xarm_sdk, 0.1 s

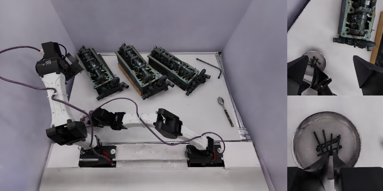R 169 339 63, 23 82 -52, 97 -13 23, 8. L 318 404 311, 55 26 -80, 63 -75 19, 86. Camera -169 40 963, 49 0 -87, -1 -100 -1
right.set_servo_cartesian([168.7, 338.7, 63.3, 156.4, -55.3, 102.2])
right.set_gripper_position(83)
left.set_servo_cartesian([317.5, 403.9, 310.6, 166.5, -35.0, 47.8])
left.set_gripper_position(843)

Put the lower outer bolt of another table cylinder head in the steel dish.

right.set_servo_cartesian([160.8, 343.9, 64.1, 155.9, -56.6, 103.5])
right.set_gripper_position(0)
left.set_servo_cartesian([317.5, 404.0, 310.8, 166.5, -35.1, 47.6])
